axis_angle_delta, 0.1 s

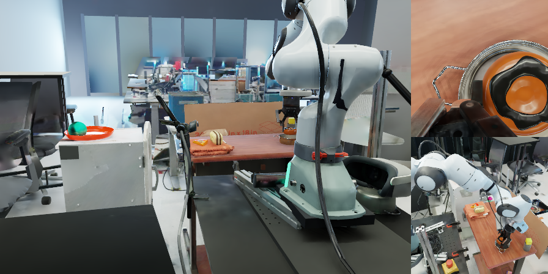R 588 -159 61, -27 8 -96, 27 96 0, 59. Camera -751 383 374, 97 -11 -24, -11 -99 0

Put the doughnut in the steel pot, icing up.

position: 0.5 -0.2 -2.2; rotation: -0.32 -0.93 -0.18 0.7; gripper: 1.9
